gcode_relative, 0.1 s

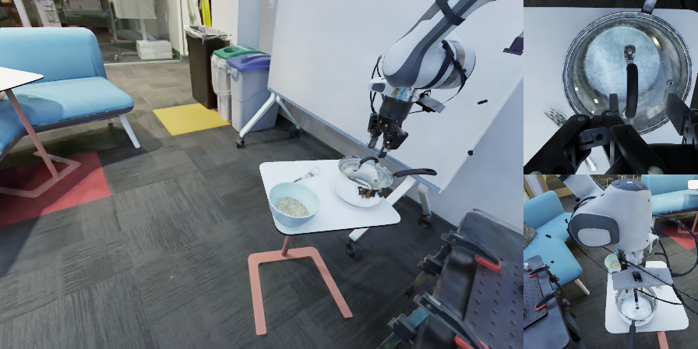R 460 -310 185, 0 0 -100, -83 55 0, 46. Camera 304 454 561, 49 -64 -60, -74 -66 10

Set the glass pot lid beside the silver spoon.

G91 G1 X1.5 Y-0.2 Z-8.2 A0.0 B0.0 C0.0 S46.3
